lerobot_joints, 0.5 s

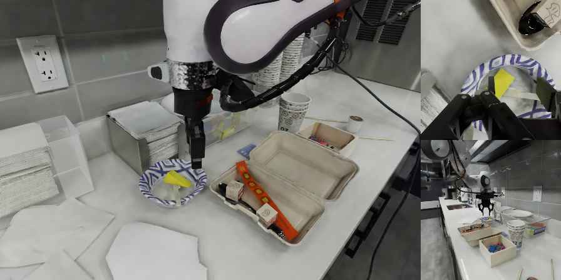R joints -10 35 30 -91 -20 120 -17, 662 165 97, -3 -1 -100, -67 74 1, 52. Camera 405 528 422, 44 -72 -53, -84 -54 4
{"j1.pos": -10.0, "j2.pos": 35.1, "j3.pos": 29.7, "j4.pos": -90.9, "j5.pos": -20.0, "j6.pos": 119.5, "j7.pos": -16.7, "grip.pos": 59}

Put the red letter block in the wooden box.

{"j1.pos": -23.0, "j2.pos": 22.9, "j3.pos": 39.2, "j4.pos": -113.3, "j5.pos": -19.1, "j6.pos": 130.3, "j7.pos": -52.4, "grip.pos": 60}
